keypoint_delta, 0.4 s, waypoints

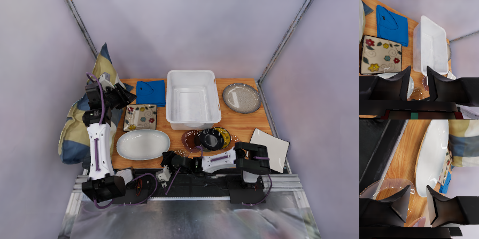R -75 896 290, -79 54 30, -34 -79 51, 39. L -228 631 499, 32 41 85, 79 -61 0, 35. Camera 963, 0 86 51, 100 -1 0

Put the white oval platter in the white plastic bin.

R425532488486481505508493515 L500500500497503500504497500
